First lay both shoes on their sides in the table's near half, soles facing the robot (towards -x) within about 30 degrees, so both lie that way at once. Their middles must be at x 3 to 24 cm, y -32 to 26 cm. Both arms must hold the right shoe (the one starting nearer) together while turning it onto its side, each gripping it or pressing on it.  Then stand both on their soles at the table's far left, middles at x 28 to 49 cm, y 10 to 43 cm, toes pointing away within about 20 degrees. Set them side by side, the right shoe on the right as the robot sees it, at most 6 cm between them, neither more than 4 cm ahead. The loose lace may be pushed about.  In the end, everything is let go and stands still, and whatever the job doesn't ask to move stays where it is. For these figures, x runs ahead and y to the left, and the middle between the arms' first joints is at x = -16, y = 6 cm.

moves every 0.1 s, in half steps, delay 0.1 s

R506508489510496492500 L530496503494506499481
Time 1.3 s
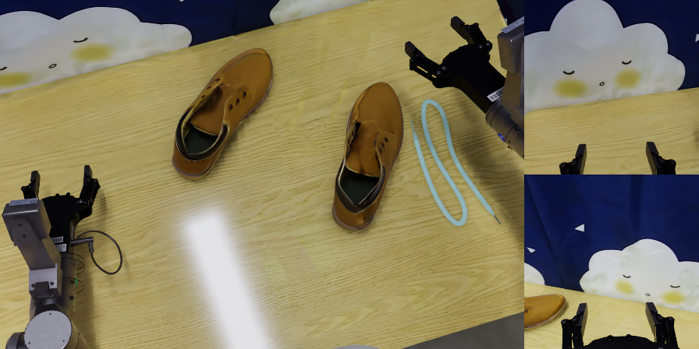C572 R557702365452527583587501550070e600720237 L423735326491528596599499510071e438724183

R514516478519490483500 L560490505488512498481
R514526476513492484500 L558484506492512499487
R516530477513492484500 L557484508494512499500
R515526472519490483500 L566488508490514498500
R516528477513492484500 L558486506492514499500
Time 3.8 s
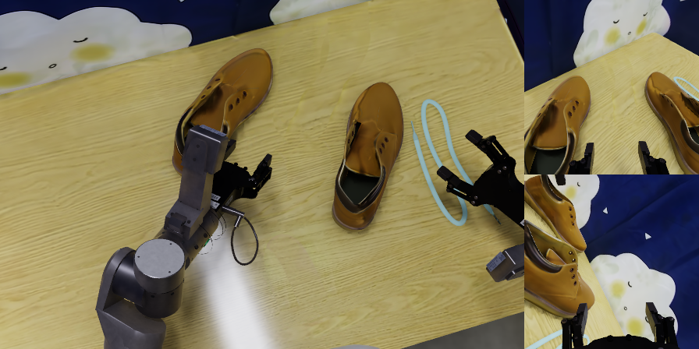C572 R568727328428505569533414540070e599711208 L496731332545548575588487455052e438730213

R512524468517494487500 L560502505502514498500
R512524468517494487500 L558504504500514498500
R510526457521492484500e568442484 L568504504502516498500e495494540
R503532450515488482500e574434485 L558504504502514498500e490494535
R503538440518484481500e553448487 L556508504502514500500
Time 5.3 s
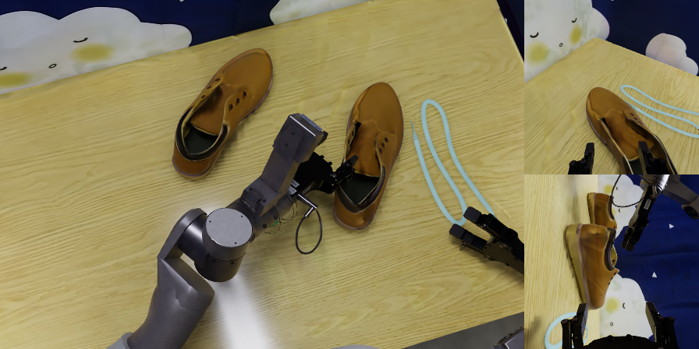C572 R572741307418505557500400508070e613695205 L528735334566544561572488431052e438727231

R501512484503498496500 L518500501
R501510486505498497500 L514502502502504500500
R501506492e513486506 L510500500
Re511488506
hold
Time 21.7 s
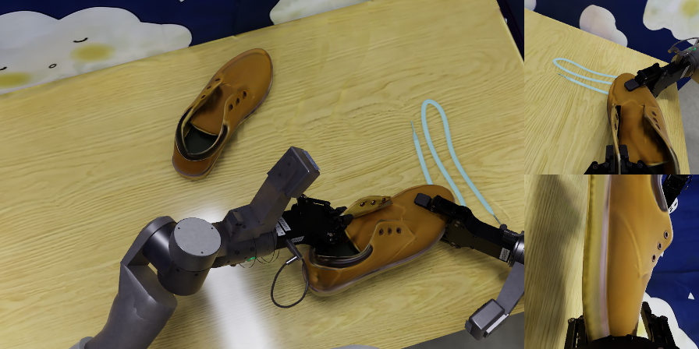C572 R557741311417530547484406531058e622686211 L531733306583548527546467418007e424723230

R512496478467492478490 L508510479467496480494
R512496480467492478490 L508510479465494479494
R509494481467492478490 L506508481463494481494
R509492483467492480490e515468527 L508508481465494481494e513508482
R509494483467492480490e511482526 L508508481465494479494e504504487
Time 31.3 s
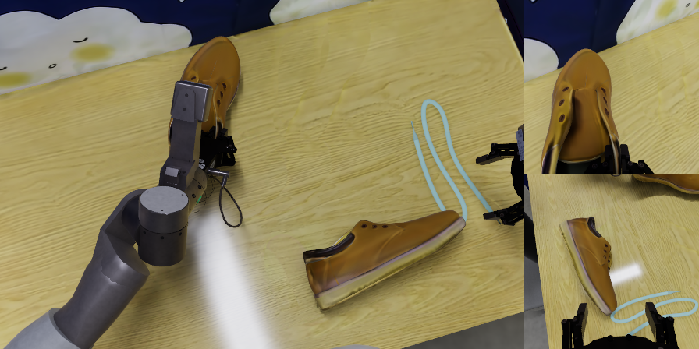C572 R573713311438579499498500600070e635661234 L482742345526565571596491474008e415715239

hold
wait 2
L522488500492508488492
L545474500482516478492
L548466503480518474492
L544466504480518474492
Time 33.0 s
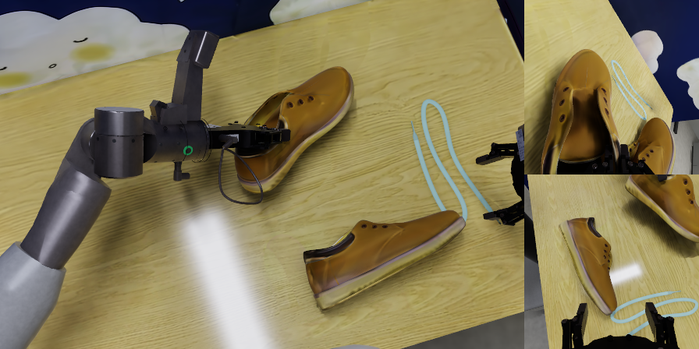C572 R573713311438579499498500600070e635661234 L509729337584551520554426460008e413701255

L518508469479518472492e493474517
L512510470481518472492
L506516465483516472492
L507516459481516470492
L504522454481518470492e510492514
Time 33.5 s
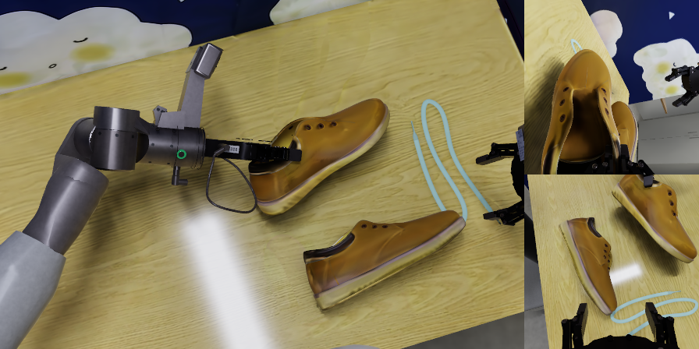C572 R573713311438579499498500600070e635661234 L513729328596528499526410466008e413699258

L502526454481518470492e515490519
L495532450483518472492
L494532446483518470492
L496536467489510482492
L500538490495502495492
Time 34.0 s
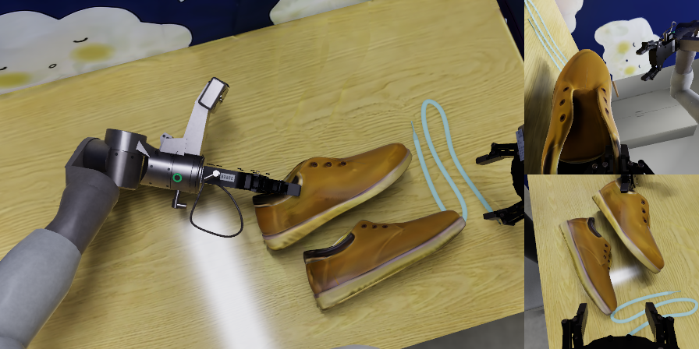C572 R573713311438579499498500600070e635661234 L513735316598501481496403477008e418699261

L498524500
L498514498
L495510503495498503514e501490508
L494510509491496506506e495488507
L484516520488492512506
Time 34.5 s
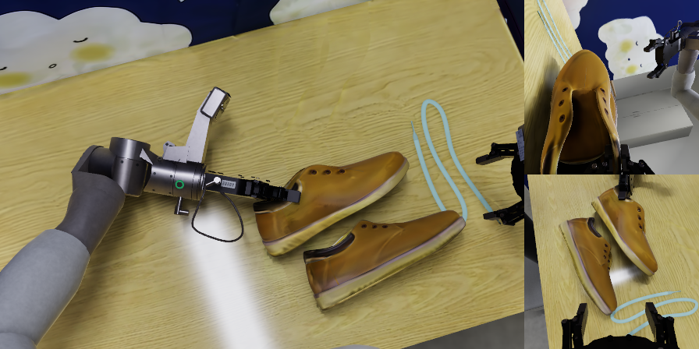C572 R573713311438579499498500600070e635661234 L513739316598500482496402479013e421700262

L480522523483490515500
L485514518488492510500
L490512512491494506500
L490514512489494506500
L488516512488494508500e497488508
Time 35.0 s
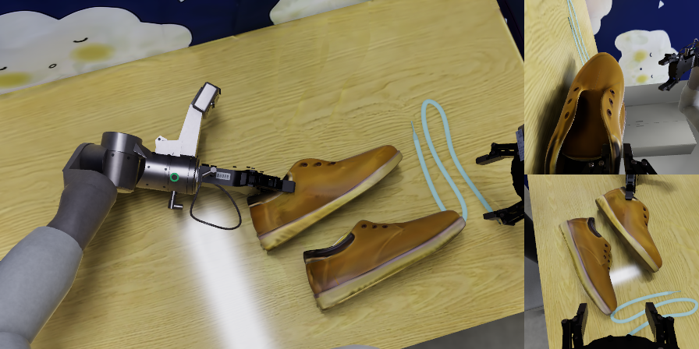C572 R573713311438579499498500600070e635661234 L511742320599508487507401489016e419698262

L490512508493496505500e496486509
L491512503
L494510501
L496508499498500502515
L496506499498500502515
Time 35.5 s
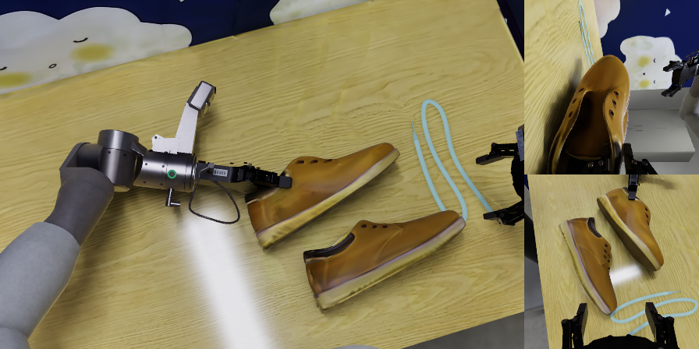C572 R573713311438579499498500600070e635661234 L510744322599510489509401493018e419697264

L497504504498500502510
L498502510e506486513
L501500508e504484513
L499498504
L498494500
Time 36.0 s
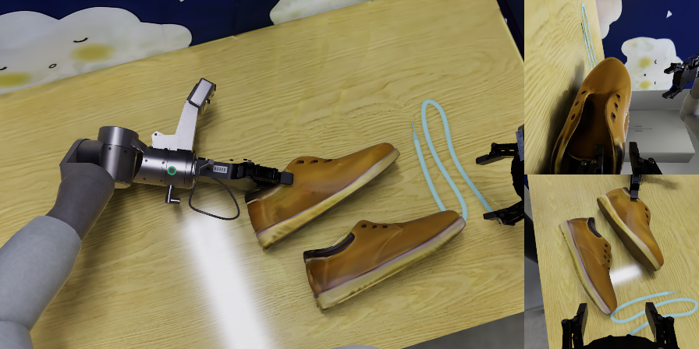C572 R573713311438579499498500600070e635661234 L510744323599510489510401494030e420695265

L498494500
hold
hold
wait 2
L497504493500504502500
L492506486501510504500
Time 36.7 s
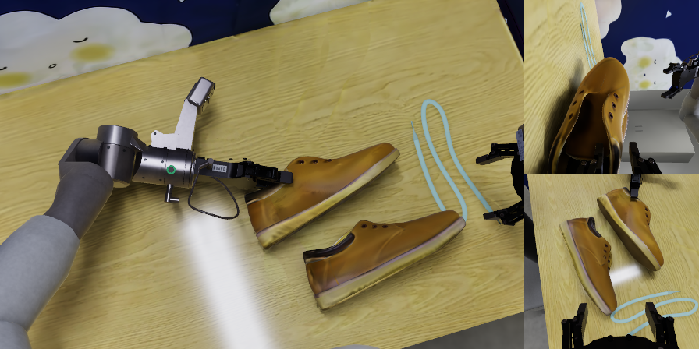C572 R573713311438579499498500600070e635661234 L509743323599511488510401494030e420694266

L496506489501508504470
L498502498500502502470
L500502498500500500481
L498508498500500502485
L498508500500500502485
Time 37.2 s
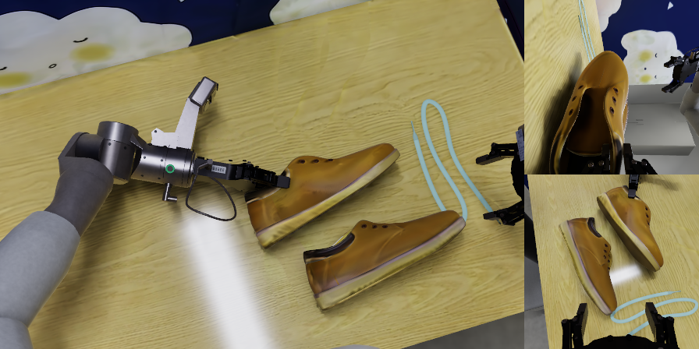C572 R573713311438579499498500600070e635661234 L509743321598511485510401493016e420693266

L498508500500500502485
L498476500
L496444497
L518416515510496510490
L540408536521490518489e459446503
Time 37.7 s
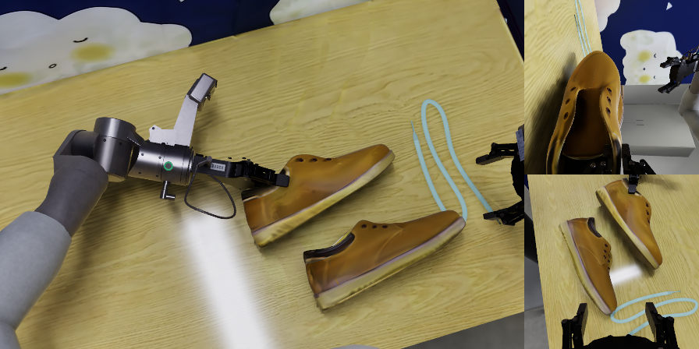C572 R573713311438579499498500600070e635661234 L509738322598515486514401493011e416690266

L555396543527490519491e471434513
L556396539527490521492
L537430519516496511493
L518460503506502499493
L506488499
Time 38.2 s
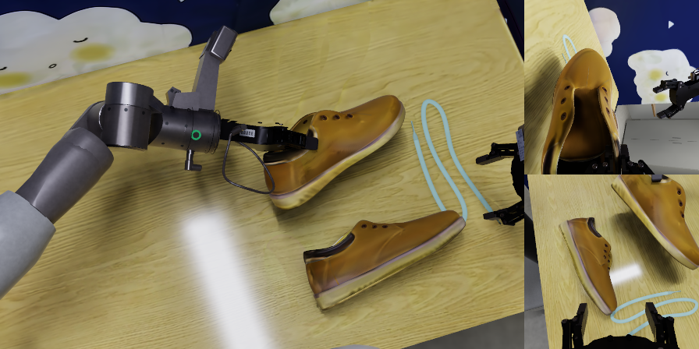C572 R573713311438579499498500600070e635661234 L518721330594533497532407479008e411679267

L506488499
L506486499
L506486499
L506488499
L504490501
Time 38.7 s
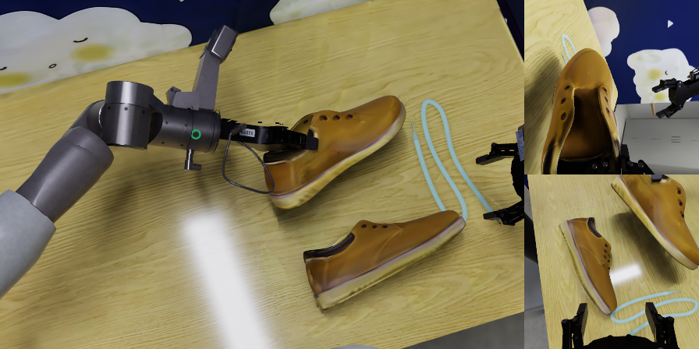C572 R573713311438579499498500600070e635661234 L518721330595532497531407479008e411679267

L502494500
hold
hold
hold
L503502496e498504498
L513512484504502503493e501516494
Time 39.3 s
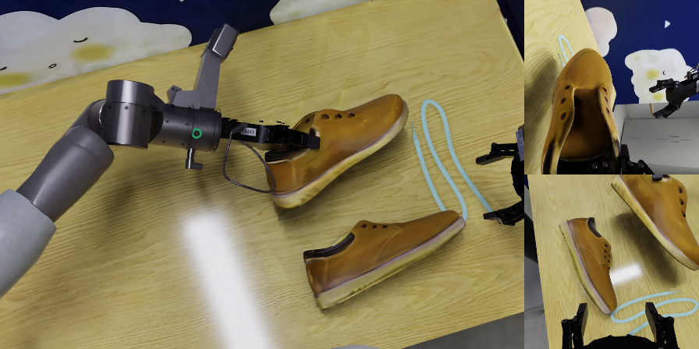C572 R573713311438579499498500600070e635661234 L519719330595531497530407479008e411680267

L524524468505506505493e504534489
L535532453509508506493e508552481
L540532448513508506493e511568474
L541528453517504505493e515578464
L535522466521500506493e518586455
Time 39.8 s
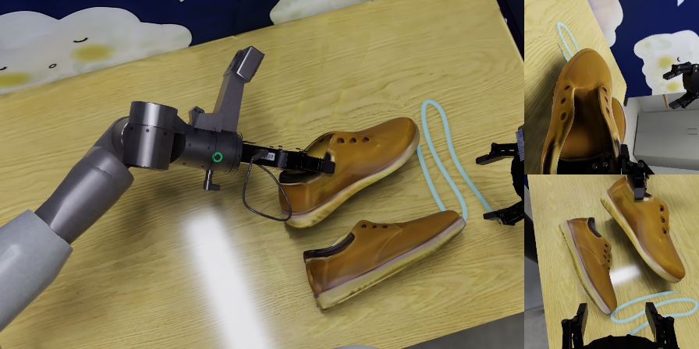C572 R573713311438579499498500600070e635661234 L525726322592538496535412469008e413690263

L521518484527492509493e523590443
L501512504529482509493e525592431
L475508528530470512493e527590419
L438508548530460516493e531584410
L401508561527450519493e532576402
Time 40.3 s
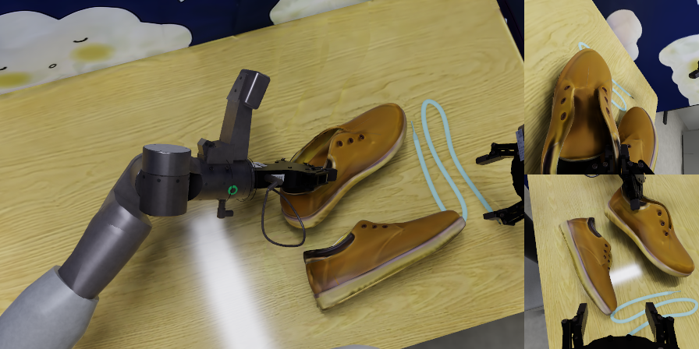C572 R573713311438579499498500600070e635661234 L523732324585549521552428454008e418711247

L360512564524442523493e533566396
L326518554520436526493e533554394
L299524535513432529493e533544394
L287526510506434532493e532532400
L287524486503438531493e529522410
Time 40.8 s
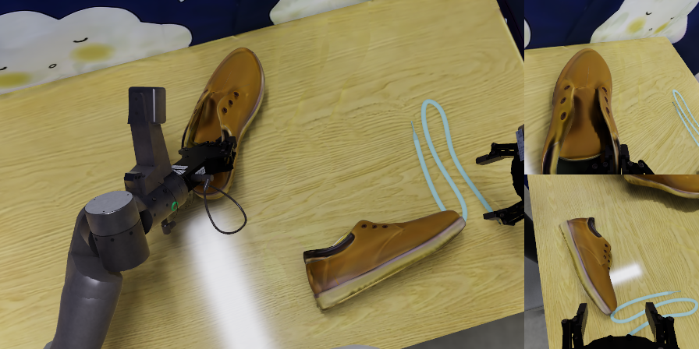C572 R573713311438579499498500600070e635661234 L476737338540559570589456486008e427725222

L302520468501444531493e525514419
L333516458499452526493e522508433
L378510457498466520493e517504450
L428504471498480512493e509502471
L472500487499492504493e504500489
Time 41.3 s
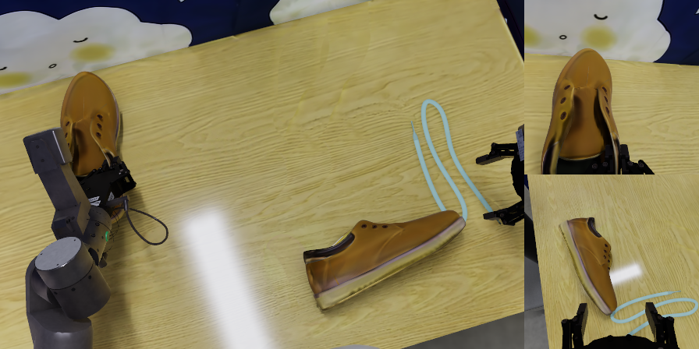C572 R573713311438579499498500600070e635661234 L438740331500564577595475520008e431728207

L494498497
hold
hold
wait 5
L500524500
L500546500
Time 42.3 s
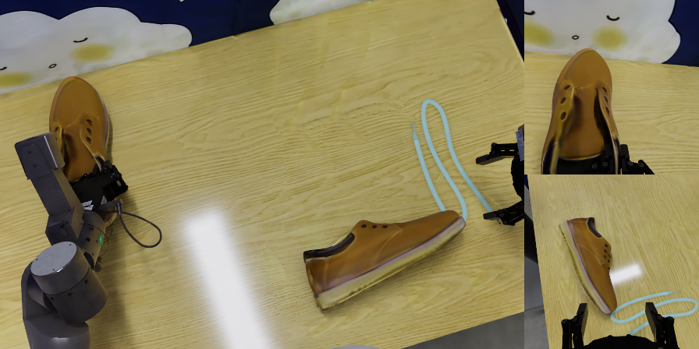C572 R573713311438579499498500600070e635661234 L438740331500563578595475520008e431728206

L499552496
L499538496
L498518498500500500523e481492494
L500510498498500500523e484494499
L501512496496500501519
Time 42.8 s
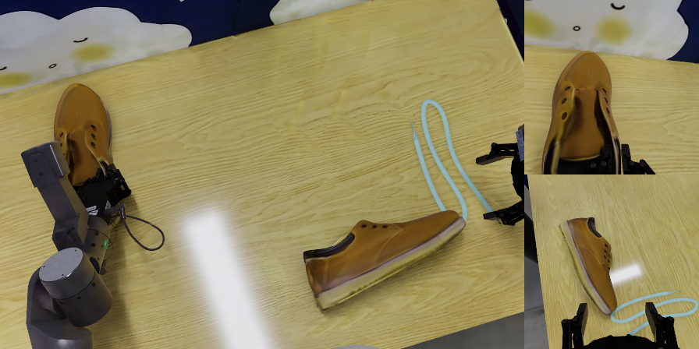C572 R573713311438579499498500600070e635661234 L437747331499562578595475521019e428727203

L501512496
L501512496
L499512496
L499510496
L501470496
L501432496
L531436510502508490500
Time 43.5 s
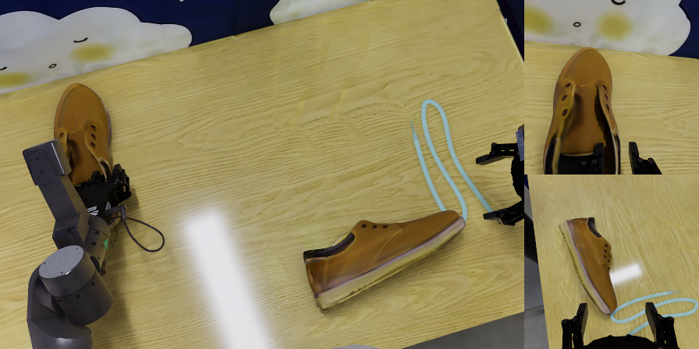C572 R573713311438579499498500600070e635661234 L438745329499565576595476521030e428727204

L560468515502514478500e487498528
L561494511498514479500e472492521
L553496510495514483500
L568496508496516479500
L557496508497514481500e478492520
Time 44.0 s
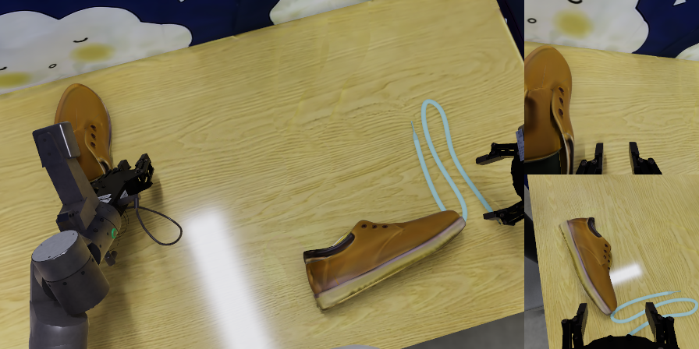C572 R573713311438579499498500600070e635661234 L452739331518565574591461511030e428727211

L560498505495516481500e464486522
L560500503493518481500
L552498503495514485500
L555498502495516483500e473488524
L567498498492520476500e464482528
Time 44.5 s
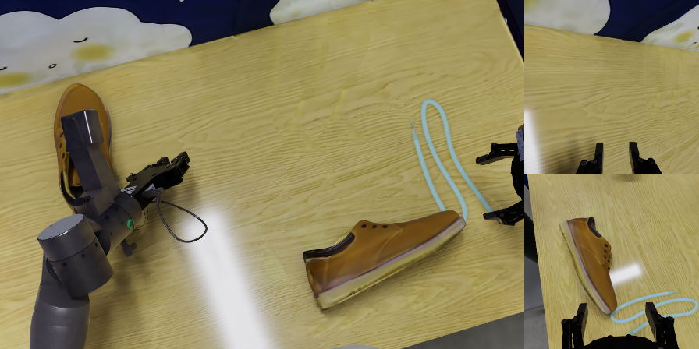C572 R573713311438579499498500600070e635661234 L467739332540563566584446501030e425726216

L545502498494514487500
L549502499495516485500
L566500494492520478500e481486529
L547500496493514484500e469482525
L544504494492516486500
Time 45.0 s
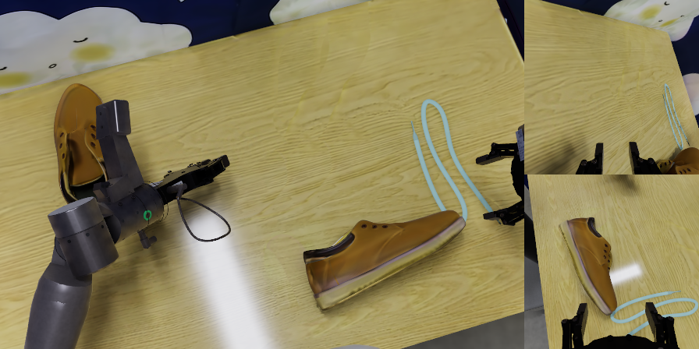C572 R573713311438579499498500600070e635661234 L482740330560559555573432493030e420723222

L561502489490522478500
L544502492493514484500e483486525
L543502489491514484500e477480528
L556506482487522481500
L567508478484526477500
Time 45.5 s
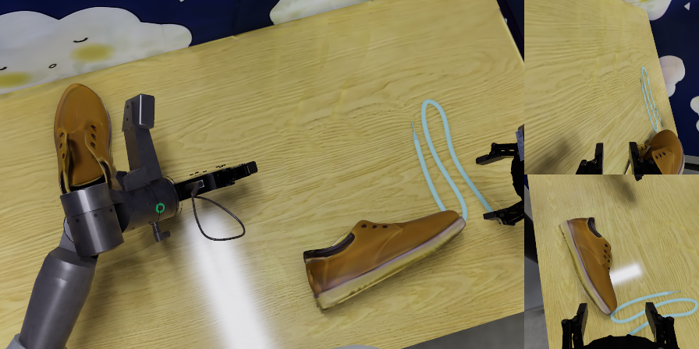C572 R573713311438579499498500600070e635661234 L495741327576552539560420490030e416719228

L569504478484524475500
L563506475484524475500e496482542
L564508471482524474500e492476545
L554514469482524478500
L557512466482524478500
